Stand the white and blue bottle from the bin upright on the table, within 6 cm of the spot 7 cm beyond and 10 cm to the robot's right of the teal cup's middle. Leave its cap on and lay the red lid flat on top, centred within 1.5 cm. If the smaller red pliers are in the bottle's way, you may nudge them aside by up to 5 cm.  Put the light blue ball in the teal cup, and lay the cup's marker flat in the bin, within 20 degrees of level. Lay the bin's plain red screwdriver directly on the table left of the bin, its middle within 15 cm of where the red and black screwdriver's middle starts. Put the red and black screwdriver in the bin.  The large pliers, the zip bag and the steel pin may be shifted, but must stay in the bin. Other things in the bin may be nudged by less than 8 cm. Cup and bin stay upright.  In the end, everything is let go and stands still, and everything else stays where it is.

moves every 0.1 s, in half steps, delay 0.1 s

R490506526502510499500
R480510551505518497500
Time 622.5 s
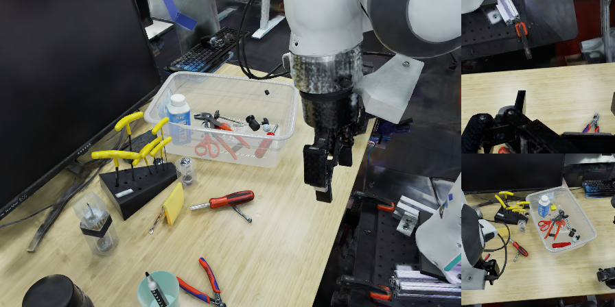C542 R542604348521596483447497415088e644509354

R463518596509534496500
R447526631514546495500
R434530659514556491500
R425532671515560489500
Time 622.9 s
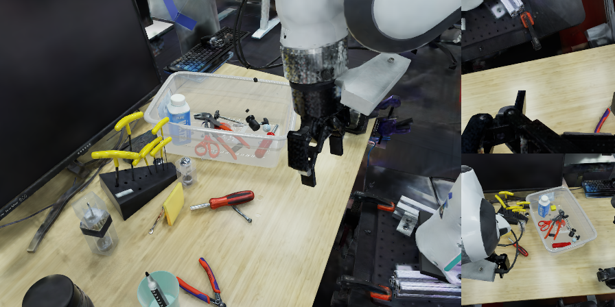C542 R538608363519597484432502427088e638508354

R418532676515564489500
R413534677517564488500
R413534677517564488500
R413534679517564488500
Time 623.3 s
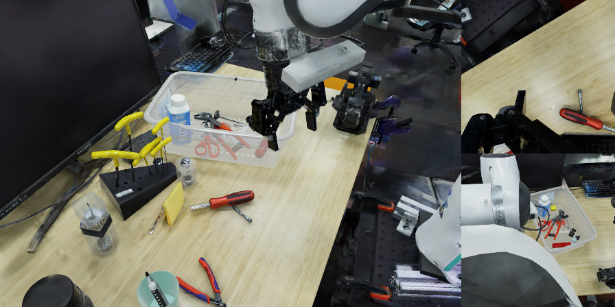C542 R529613389519597486413510453088e623506359

R417534680517564488500
R420536685517562490500
R431538687517564490500
R443538692517564488500
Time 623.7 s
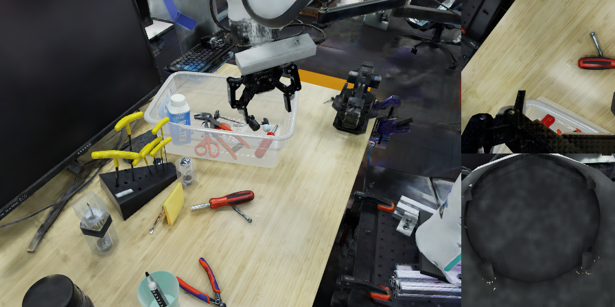C542 R520618415519597488403517483088e606507370

R467540694517568488473
R483540695519570488473
R506558682519568488477
R519576671519564490488
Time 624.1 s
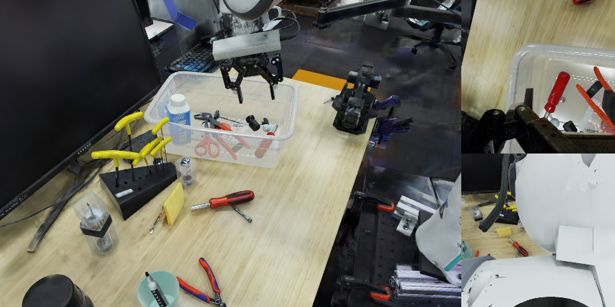C542 R519624442521597489404523519063e594512382

R524602619514544493500
R522620573509526496500
R517612533505512497500
R512594511505506497500
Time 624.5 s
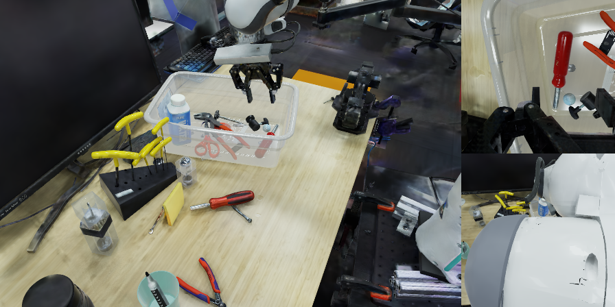C542 R523641456522597489410525536061e587518391

R509556504
R505524505
R503502507
R500492508
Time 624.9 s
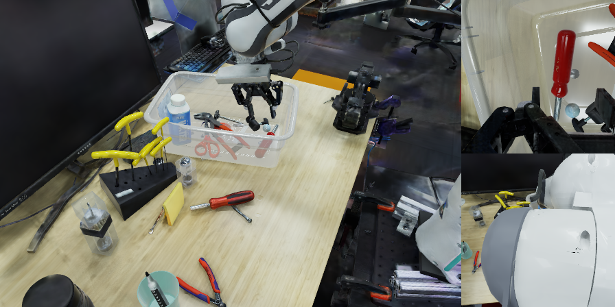C542 R524649455523597489411526537061e584521394

R500492508
R501492506
R501492504
R501492502
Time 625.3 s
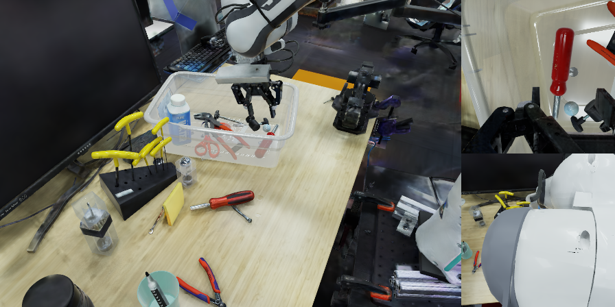C542 R524649456523597490411525538061e584520394

R502494500
R502496499
R504498499
R505500497
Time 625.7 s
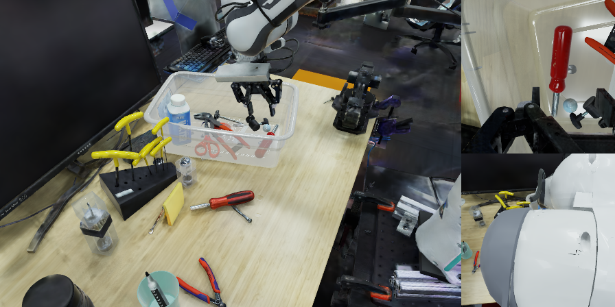C542 R524648457522597491411524538061e584520393

R505502497
hold
hold
hold
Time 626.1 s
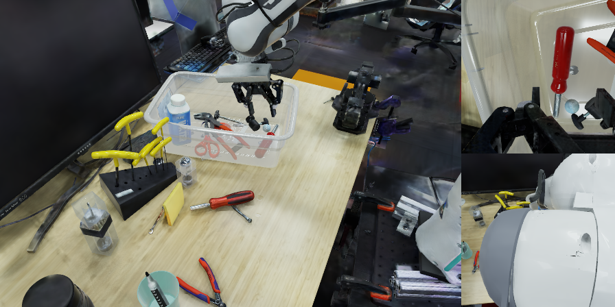C542 R524648456523597490411525538061e585520393

hold
hold
R497524495499502498479
R496550491496506493479
R497578485494508488483
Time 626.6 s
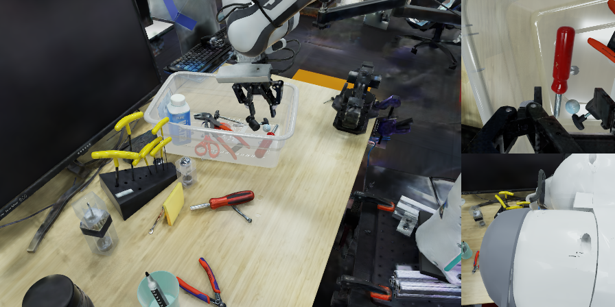C542 R525649456523597490411525539047e584521394

R496602483494510488493
R495604486496508491500
R498598491497504495500
R499580496
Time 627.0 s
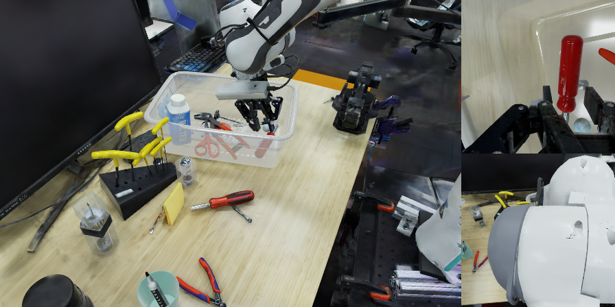C542 R526661453527595487414530542040e580525396

R500564498
R500550498
R500542498
R498532500
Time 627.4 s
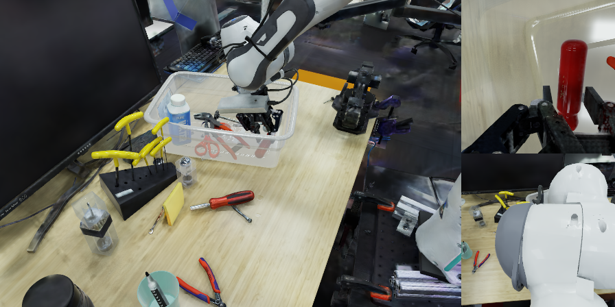C542 R528669452528595487414530541040e577528398

R496524499
R494518501
R494514501
R494514501
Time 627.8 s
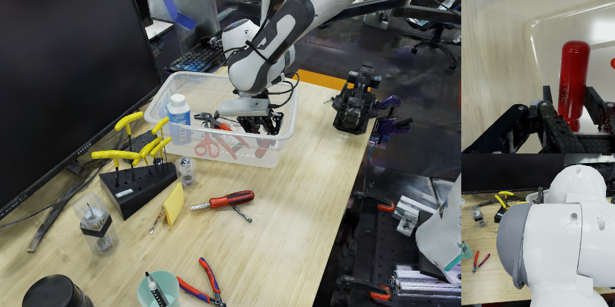C542 R528670452528595487414530541040e576528399

R494514501
R494514501498502500460
R493512503498502500460
R491508502498502500464
R493504503498502500471
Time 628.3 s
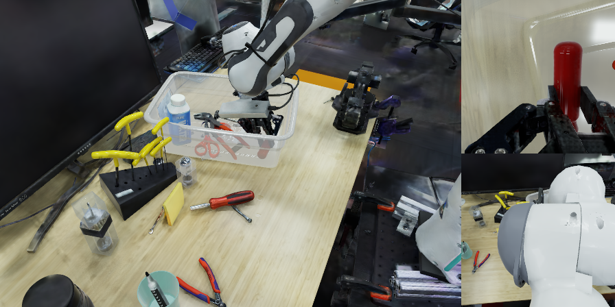C542 R528671452528595487414530542028e576529399

R494504501498500500471
R496504501498500500472
R496504499
R498504500
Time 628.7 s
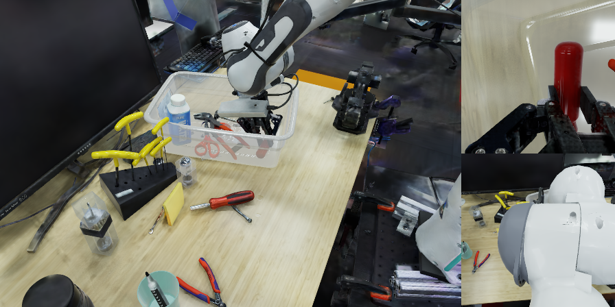C542 R527671452527595487415530542028e575529399

R498504500
R499504498
R500504498
R500504498
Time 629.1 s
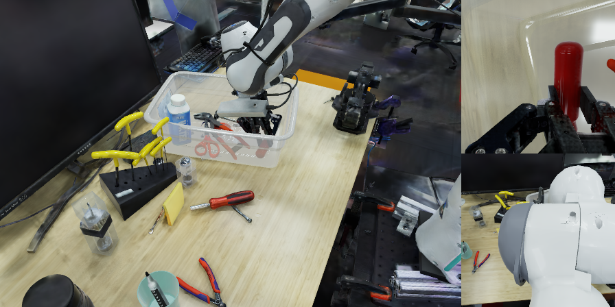C542 R527671452528595486415531542028e575529399

R500504498
R500504498
R500504498
R500504498
R491478502
R484454507
R474410512
R468370515
R463328518
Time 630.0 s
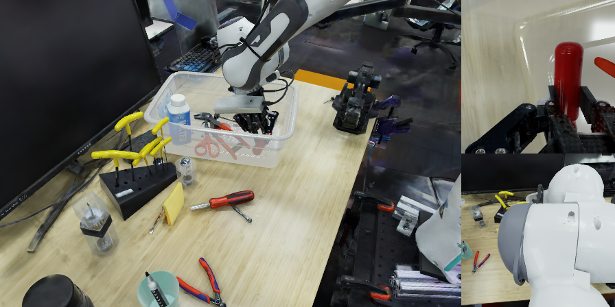C542 R523666454528595486415531542028e576528399

R460302519
R467294492501498502490
R475300467503498505490
R499352407504494511490
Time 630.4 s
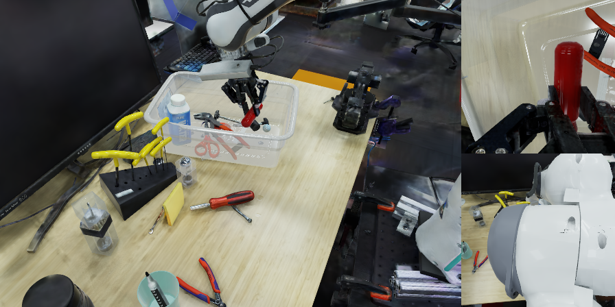C542 R515640456527596487414530542028e580523393

R521400359507492516490
R544444321508490518490
R557470302511490521490
R566480296513490524490
